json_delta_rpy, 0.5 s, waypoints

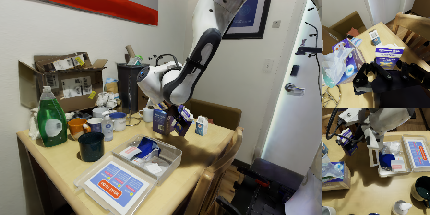R 516 -148 124, -14 -67 -73, -88 42 -23, 71. Camera 127 490 451, 61 -73 -32, -76 -65 5

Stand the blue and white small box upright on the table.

{"arm": {"position": {"x": -13.9, "y": -70.8, "z": -31.8}, "rotation": {"roll": -10.5, "pitch": 16.5, "yaw": 9.2}}}
